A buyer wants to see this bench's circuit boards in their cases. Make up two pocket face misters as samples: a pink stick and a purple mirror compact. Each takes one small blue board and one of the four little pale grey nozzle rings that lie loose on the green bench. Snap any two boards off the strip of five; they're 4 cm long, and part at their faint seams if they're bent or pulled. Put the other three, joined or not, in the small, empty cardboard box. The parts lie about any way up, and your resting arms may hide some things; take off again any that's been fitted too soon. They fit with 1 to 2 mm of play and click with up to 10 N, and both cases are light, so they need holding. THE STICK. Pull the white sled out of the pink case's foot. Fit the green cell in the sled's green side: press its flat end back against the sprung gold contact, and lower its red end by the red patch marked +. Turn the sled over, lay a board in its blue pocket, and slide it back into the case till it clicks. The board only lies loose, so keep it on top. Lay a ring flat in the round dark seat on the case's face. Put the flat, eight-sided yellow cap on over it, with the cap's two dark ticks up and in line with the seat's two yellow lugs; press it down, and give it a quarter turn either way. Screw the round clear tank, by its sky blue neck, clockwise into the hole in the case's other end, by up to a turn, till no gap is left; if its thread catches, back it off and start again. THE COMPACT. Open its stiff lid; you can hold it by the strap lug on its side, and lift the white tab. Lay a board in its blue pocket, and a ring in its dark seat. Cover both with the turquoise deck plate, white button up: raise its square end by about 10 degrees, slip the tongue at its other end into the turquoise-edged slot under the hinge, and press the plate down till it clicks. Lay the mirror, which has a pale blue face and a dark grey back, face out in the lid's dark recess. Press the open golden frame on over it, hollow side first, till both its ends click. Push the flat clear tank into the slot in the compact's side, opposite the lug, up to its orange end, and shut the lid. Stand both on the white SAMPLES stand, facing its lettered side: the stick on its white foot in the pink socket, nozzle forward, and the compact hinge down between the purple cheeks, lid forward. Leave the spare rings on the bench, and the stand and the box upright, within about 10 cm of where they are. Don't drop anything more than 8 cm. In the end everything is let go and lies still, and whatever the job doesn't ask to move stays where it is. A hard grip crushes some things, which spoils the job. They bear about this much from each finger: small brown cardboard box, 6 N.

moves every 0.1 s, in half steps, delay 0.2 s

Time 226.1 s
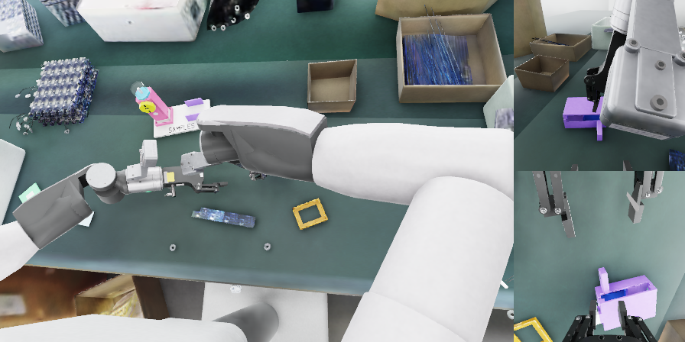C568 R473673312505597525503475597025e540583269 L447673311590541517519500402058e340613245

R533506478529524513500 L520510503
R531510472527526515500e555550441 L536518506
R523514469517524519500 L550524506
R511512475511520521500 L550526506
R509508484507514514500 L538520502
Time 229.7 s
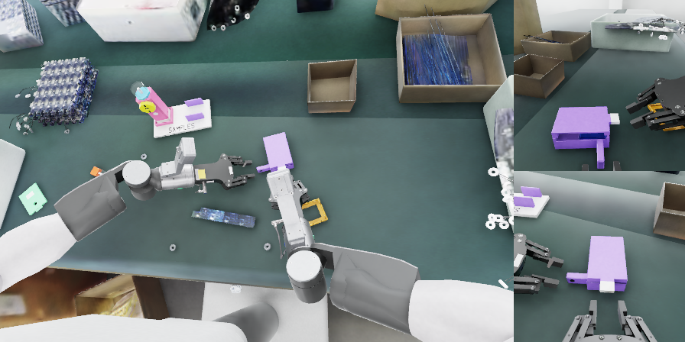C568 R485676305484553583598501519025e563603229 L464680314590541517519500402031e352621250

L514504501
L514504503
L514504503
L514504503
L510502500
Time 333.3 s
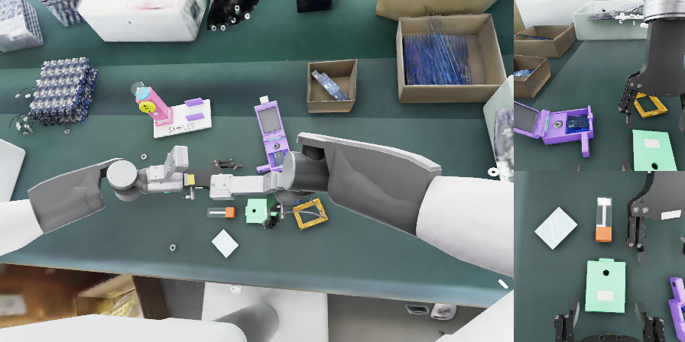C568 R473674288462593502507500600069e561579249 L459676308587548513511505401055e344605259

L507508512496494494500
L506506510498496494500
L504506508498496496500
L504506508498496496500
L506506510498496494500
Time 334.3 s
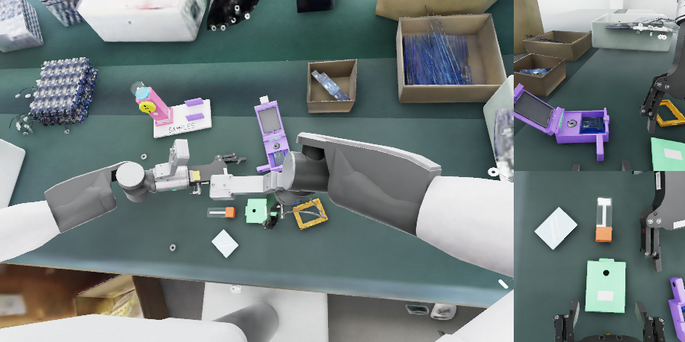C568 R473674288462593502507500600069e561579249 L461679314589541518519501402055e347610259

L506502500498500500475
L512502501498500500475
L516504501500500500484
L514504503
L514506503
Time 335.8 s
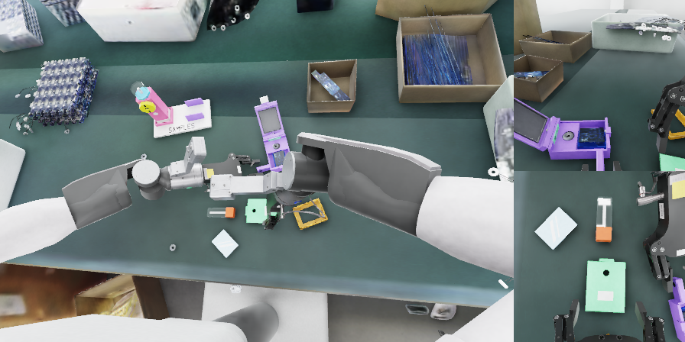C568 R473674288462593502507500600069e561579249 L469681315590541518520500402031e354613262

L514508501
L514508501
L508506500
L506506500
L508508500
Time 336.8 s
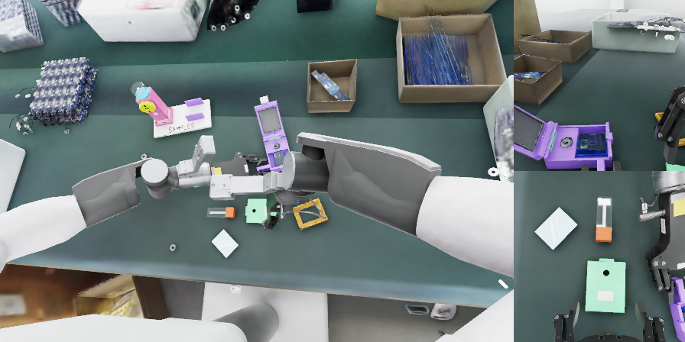C568 R473674288462593502507500600069e561579249 L473683316590541518520500402031e357615263

L500504498
hold
L500502498500500500469
L500500498500500500469
L500500500500500500482
L500500500500500500492
L500500500500500500491
L500500500500500500491
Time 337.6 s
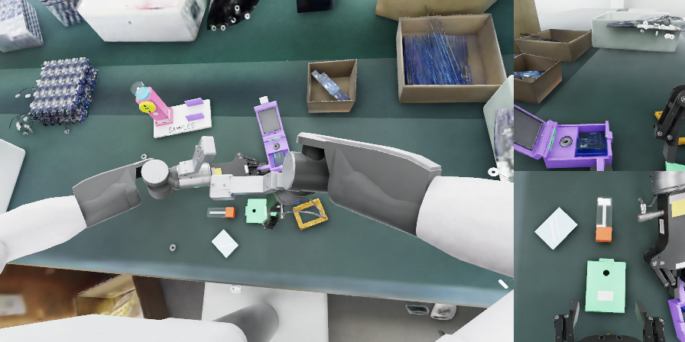C568 R473674288462593502507500600069e561579249 L473683316589541518520500402010e357615263

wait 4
R498504500
R496510500
R496512500
R500512502
R500512502
R500512502
R498514500
R498514502
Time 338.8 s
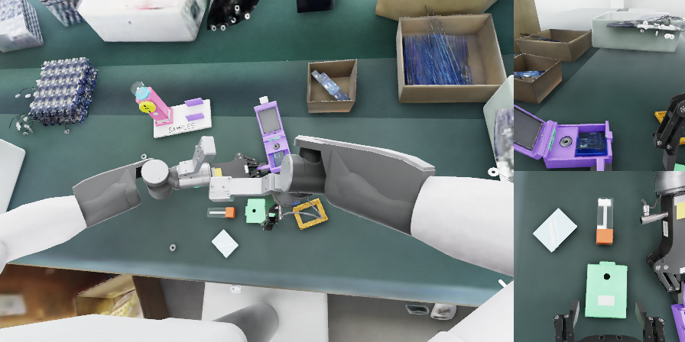C568 R472676288462592502506500600069e560580250 L473683316589541518520500402010e357615263

R498514502
R498514502
R498514500
R500512500
R500512502
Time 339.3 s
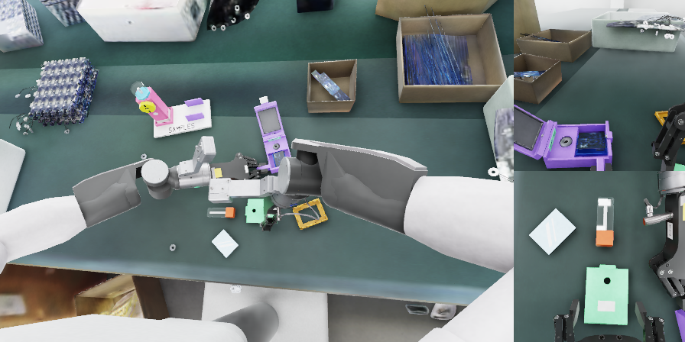C568 R471679288462592502506500600069e559581251 L473683316589541518520500402010e357615263

R498514502
R498514502
R498514500
R498514502
R500512502
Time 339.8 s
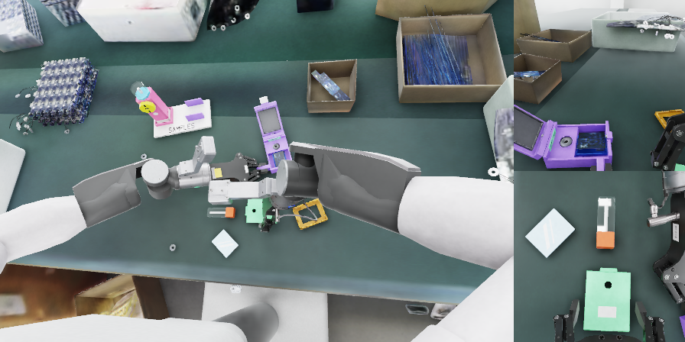C568 R470682288462592502506500600069e558583253 L473683316589541518520500402010e357615263

R500510502
R500512502
R500508502
R502504502
R504502502
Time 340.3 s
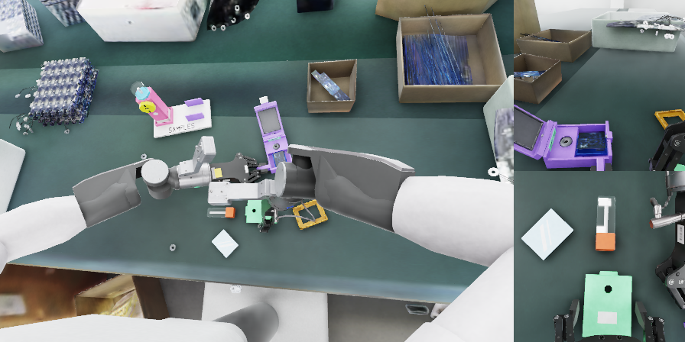C568 R469684288462592502506500600069e557584253 L473684316589541518520500402010e357615263

R504502502
R504502502
R504502502
hold
R502500502500502498477
R500500502500502498477
R498500500500500500485
R498500498500500500489
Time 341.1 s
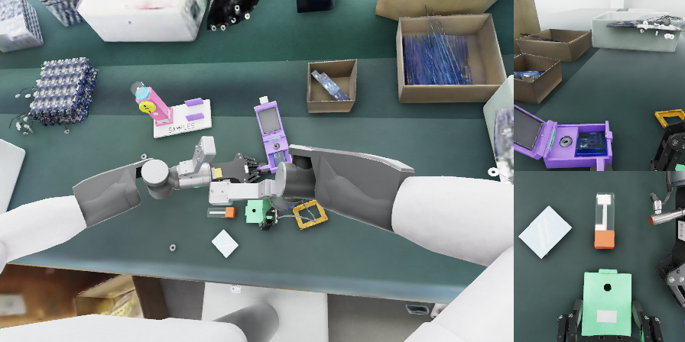C568 R470684288463593502507500600060e557584254 L473684316589541518520500402010e357615263

R500500500500500500489
R500500500500500500489
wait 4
R500492500
R500484500
R506470508500506498490
R513462515500512498490
R522464531502522496490
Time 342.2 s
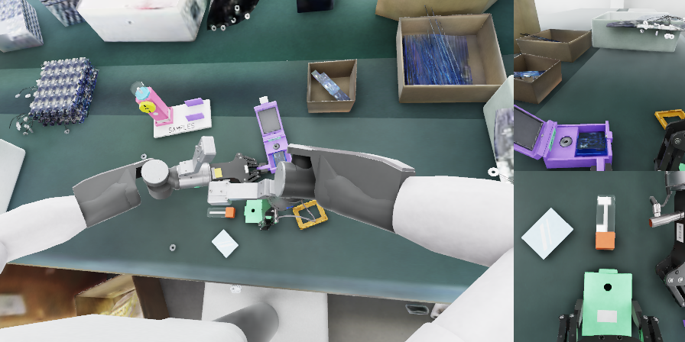C568 R470683288463593502508501600059e557584253 L473684316589541518520500402010e357615263

R530470539502530494490
R534474542500534494490
R538478544500536494490
R542482546500538492490
R542484546498538492490
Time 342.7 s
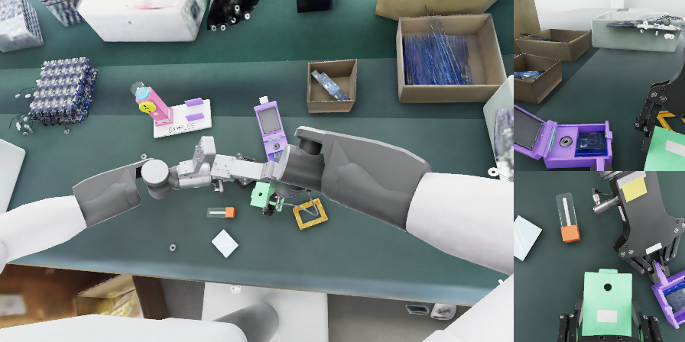C568 R476675296469594510531500595059e560582250 L473684316589541518520500402010e357615263

R536486544498536494490
R534486544498538494490
R520492539498538496490
R508498536500538496490
R495506528498538498490
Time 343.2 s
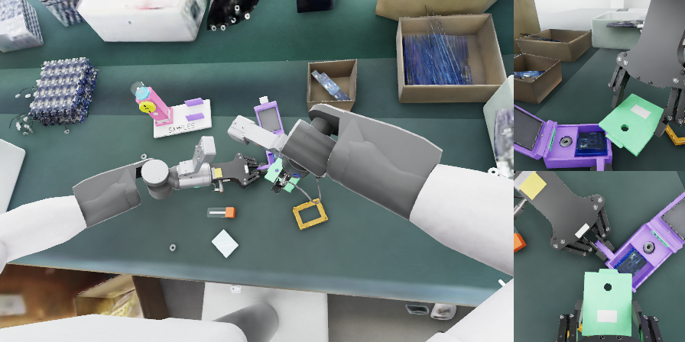C568 R486671309481596518565499576059e559585250 L473684316589541518520500402010e357615263

R487510527498536500490e479508525
R485510527498536502490e477498529
R492504532500536500490
R489504531500534500490
R489506523500528500490
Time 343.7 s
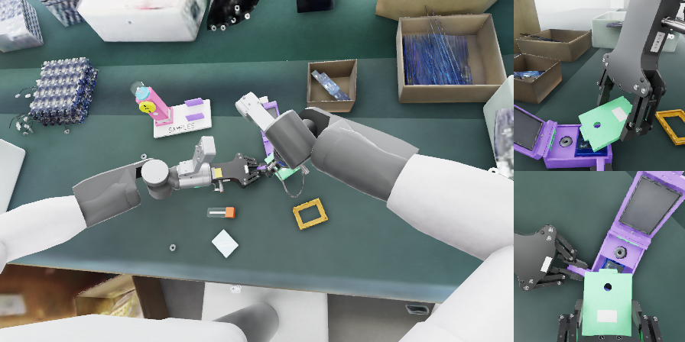C568 R485672315487597522585500552059e555589254 L473684316589541518520500402010e357615263

R491506516498522500490
R494504510498512500490
R494502510500510500490
R494502510500514500490
R494502510500514500490
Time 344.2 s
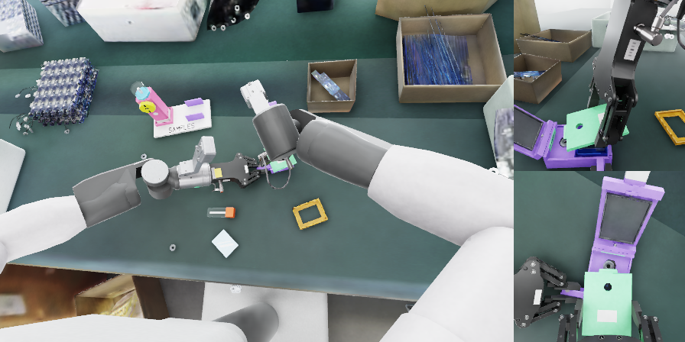C568 R483673319492597523594500533059e551591258 L473684316589541518520500402010e357615263

R494504510500514500490
R494504510498512500490
R494502508498510500490
R498500506500506500490
hold
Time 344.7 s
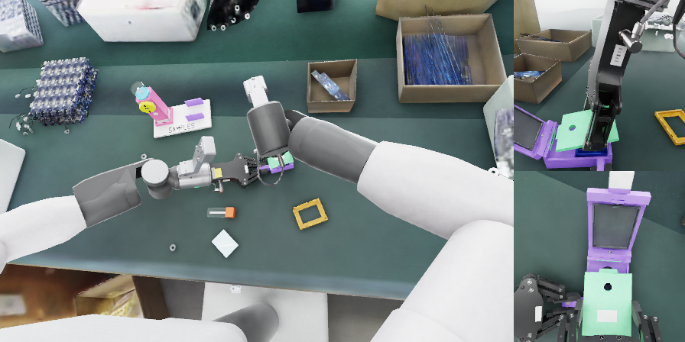C568 R482674322495597523598500522059e548592260 L473684316589541518520500402010e357615263

hold
hold
R500506500
R500512500502502502490
R500518500
R502522498
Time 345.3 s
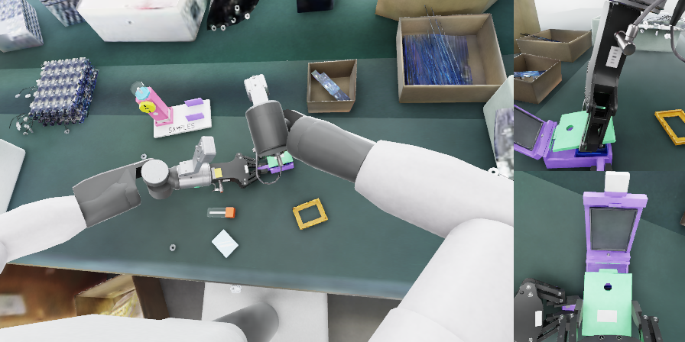C568 R481675323495597524598500520059e548592260 L473684316589541518520500402010e357615263

R502518500
R498512502
R498506506502498500490
R498504508
R498504506
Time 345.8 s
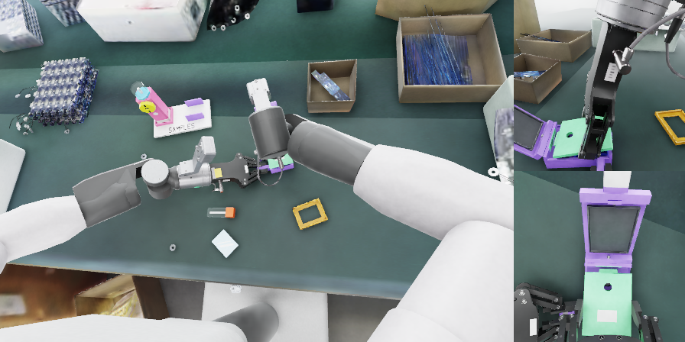C568 R481678323494597525598501520059e547594260 L473684316589541518520500402010e357615263

R498504508502500500490
R498504506506500502490
R500504502508500502490
R500504500510500502490
R500506500512500501490
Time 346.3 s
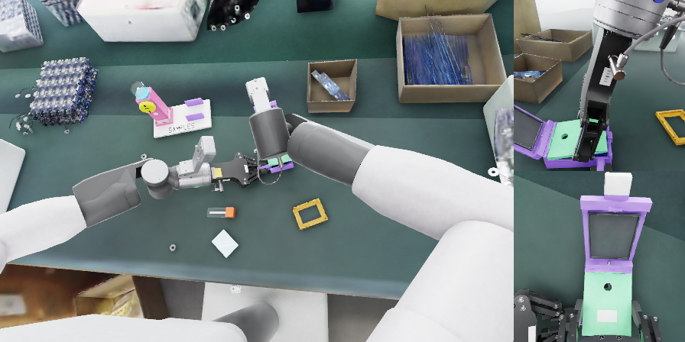C568 R481679325493596528598501520059e547595260 L473684316589541518520500402010e357615263

R502506500512500503490
R502506498512500503490
R502506498510502502490
R502508496508500502490
R502508496508500502490
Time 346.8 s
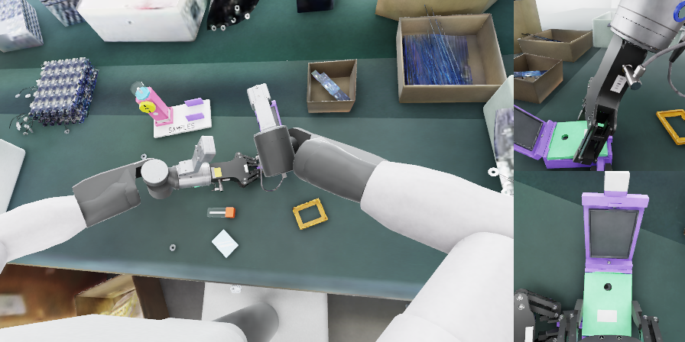C568 R481680325491592539598501520059e550596256 L473684316589541519520500402010e357615263

R502510496508500502490
R502512496506500500490 L502500496
R504512494504500500490 L502500496
R504512494 L504500496
R504512494 L504500494
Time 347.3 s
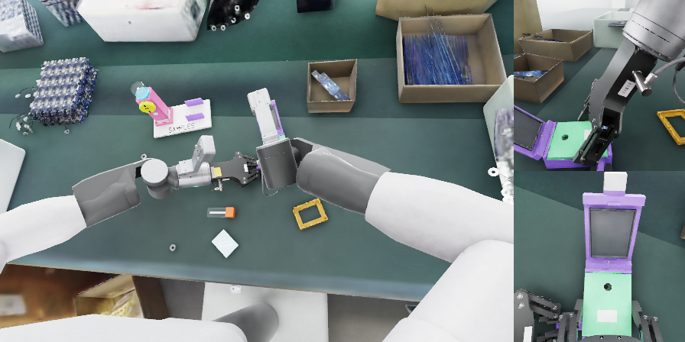C568 R480680325490589545598501520059e552597254 L472684317589541519521500402010e357615263

R506512494 L504500494
R506512494 L504500494
R504512494 L504500494
R504512494 L504500494
R506512494 L504500494
R506512494 L504500494
R506514492 L504500494
R506518492 L504500494
R506518492 L504500494
R506516490 L504500494
R506516490 L504500494
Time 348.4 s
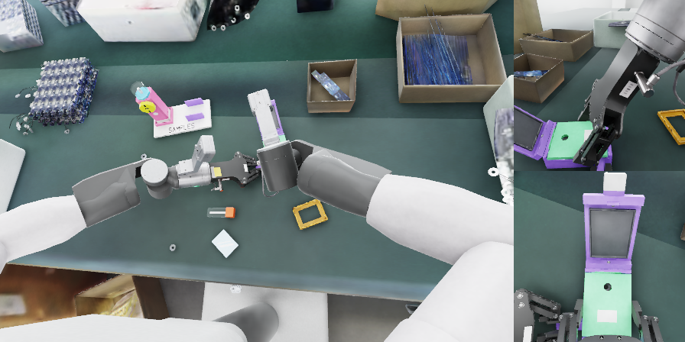C568 R480680326490588546598501521059e552597254 L472684317589541519521500402010e357615263

R506516490 L504500494
R506516490 L504500494
R506516490 L504500494
R506516490 L504500494
R506516490 L504500494
R506520490 L504500494
R505522488 L504500494
R505522488 L504500494
R507522488 L504500492
R507522488 L504500492
R507522488 L504500492
R507522488 L506500492
R507522488 L506500492
R507522488 L504500492
R507522488 L504500492
R507522488496502498514 L506500492
R507522488496502498512 L506500492
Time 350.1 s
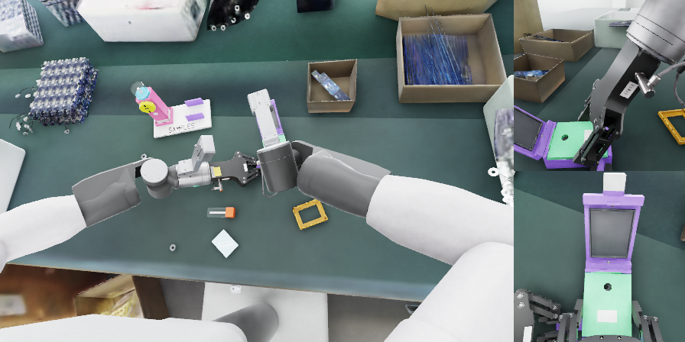C568 R480680326489588547598501521059e552598254 L472684317589541519521500402010e357615263

R505518488496500498509 L504500494
R500504494
R500504494
R500504496
R500502496
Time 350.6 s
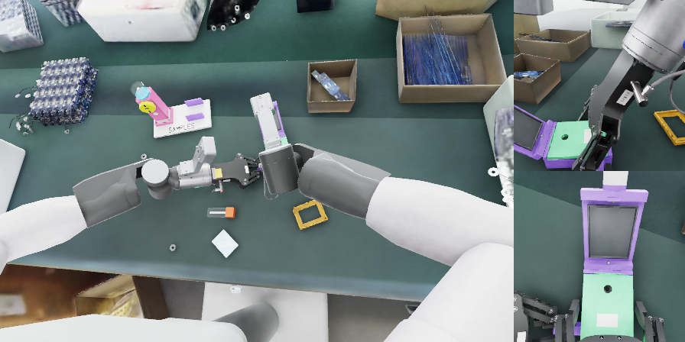C568 R481683325491589545598500519069e552598253 L473684316589541518520500402010e357615263

R500502496
R500502496
R500502496
R500502496
R500502496
R500502496
R500502496
R500502496
R500490490
R501476482
R501468480
R499466480
R500476494
R502484506
R502492506
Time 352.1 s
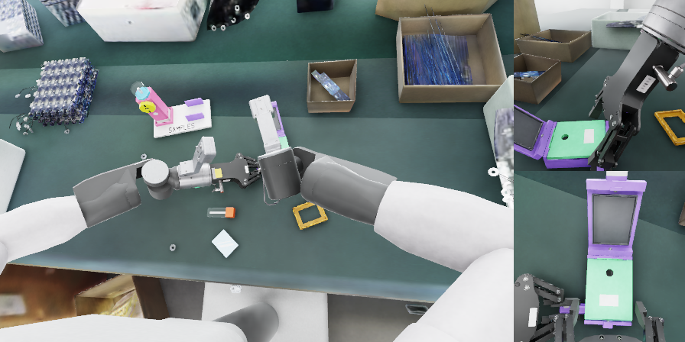C568 R482678320490589544598501520069e554596252 L473684316590541518520500402010e357615263

R500492506
R500492508
R500492508
R500494506
R500496502
hold
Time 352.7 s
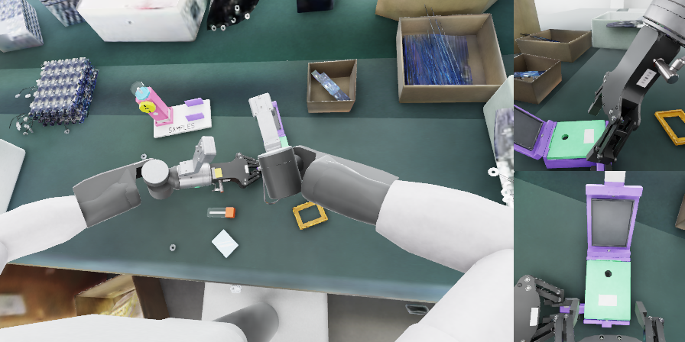C568 R482677321490589544598501520069e555596252 L473684316589541518520500402010e357615263

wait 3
R500500502500500500460
R500502502500500500460
R500502500500500500460
R500504500500500500462
R500504500500500500473
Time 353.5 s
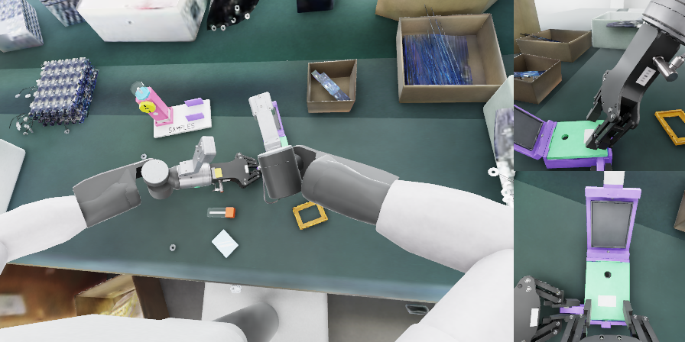C568 R482677321490589545598500520032e555596252 L473684316589541518520500402010e357615263

R500506500500500500490
R500508498
R500510498
R500512498
R500512498
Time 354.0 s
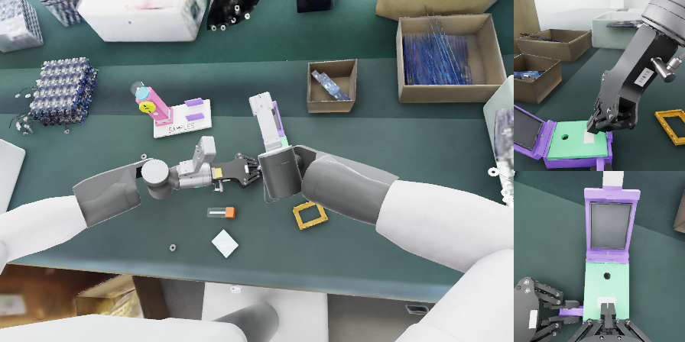C568 R482677321490589545598500520000e555596252 L473684316589541518520500402010e357615263

R500514496
R500516496
R500516496
R500516498
R500516498
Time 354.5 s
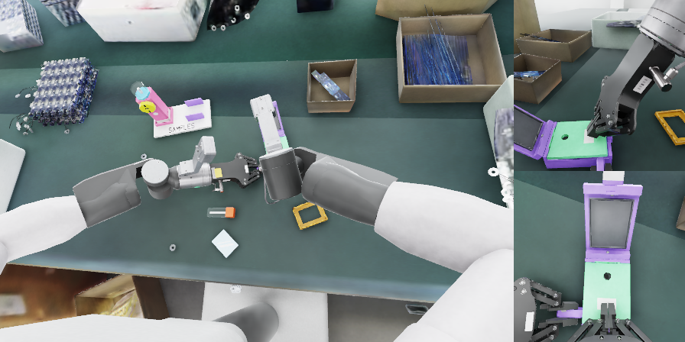C568 R482679321490589545598500520000e554597252 L473684316589541518520500402010e357615263

R500516496
R500514496
R500514494
R502514492
R502514492
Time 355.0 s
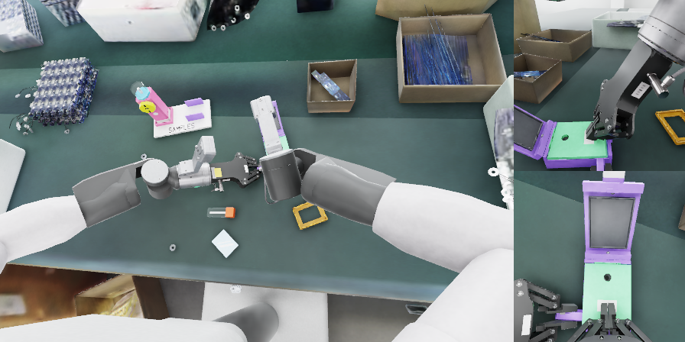C568 R482680322490588546598500520000e554597252 L473684316589541518520500402010e357615263

R502514492
R502514492
R502514492
R502514492
R502514492
R502514492
R502506492496500500540
R502498492498500500540
R501482488498498498540
R511472487500498494534
R482458469500490498519
R462452454500482500509
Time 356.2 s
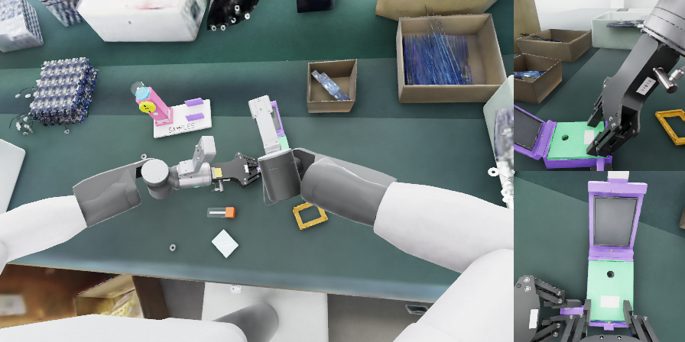C568 R481678320490589545598500521043e554596252 L473683316589541518520500402010e357615263

R455462446500478500500
R457472444498478498500
R457480442498478498500
R472488465498486500500e498508498
R472492461498486498500e494512500
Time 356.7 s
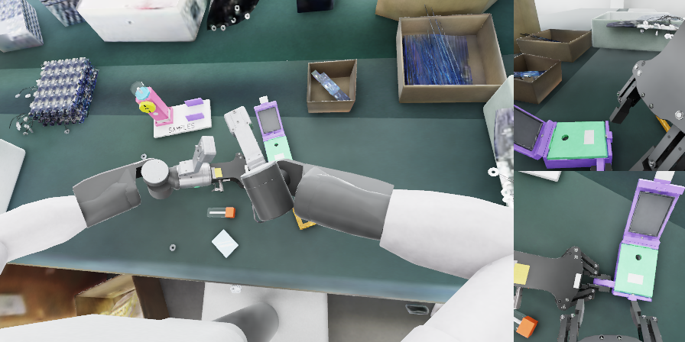C568 R471668307484589542593499537057e556594251 L473683316589541518520500402010e357615263

R463494448496484496500
R451492434494480498500
R455500434492480496500
R459508434490480494500
R457510436490480494500
